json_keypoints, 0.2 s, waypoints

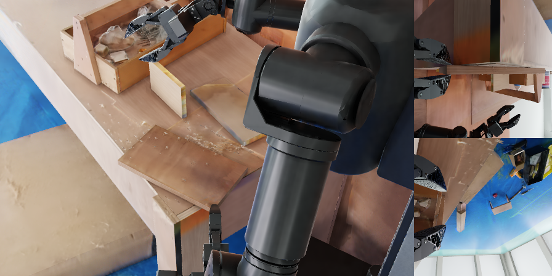R 618 -130 217, 72 38 -58, 63 -2 78, 61. L 243 73 10, 55 -84 0, 0 -1 100, 17. Camera -168 754 1037, 38 -60 -70, -84 -54 0
{"right": {"points": [531.0, -176.3, 285.6, 592.3, -129.5, 185.1, 643.3, -131.4, 248.1]}, "left": {"points": [177.1, 173.2, 10.1, 242.8, 72.7, 28.1, 243.0, 73.0, -9.0]}}

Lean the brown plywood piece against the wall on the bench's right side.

{"right": {"points": [531.0, -176.1, 285.7, 592.6, -129.4, 185.5, 643.1, -131.3, 247.8]}, "left": {"points": [155.6, 162.1, 9.9, 225.4, 64.4, 19.4, 225.3, 64.5, -0.6]}}
